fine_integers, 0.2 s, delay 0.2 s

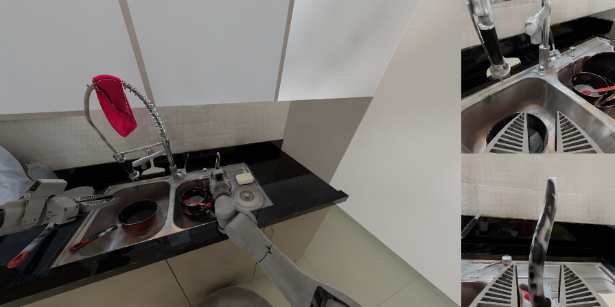R 645 98 86, 96 17 -21, 19 -98 10, 59. L 427 527 121, 75 -32 -57, -39 -92 0, 38. Base. Camera 51 26 559, 87 0 -50, 0 -100 0
64540,9774,8585,-23882,-3307,-19396,5949,42735,52719,12053,25785,-5333,13478,3848,0,0,0

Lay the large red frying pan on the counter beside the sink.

64824,9970,8726,-23844,-3303,-19400,6019,42729,52731,12037,25787,-5332,13479,4033,-9,0,-1
